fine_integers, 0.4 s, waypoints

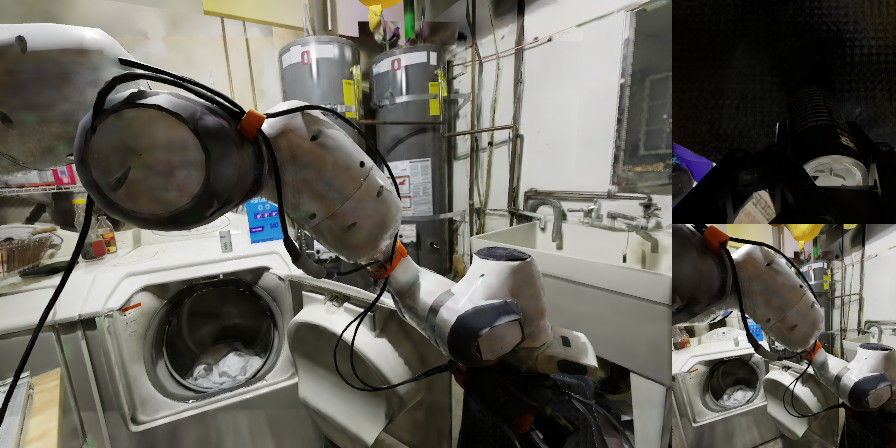R 678 -399 -196, 20 -12 -97, 51 86 -1, 42. Camera 185 -467 256, 68 71 -16, 71 -70 -7
67841,-39944,-19590,7646,28139,-992,4168

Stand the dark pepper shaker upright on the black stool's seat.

67519,-39892,-19866,7669,28188,-930,8155
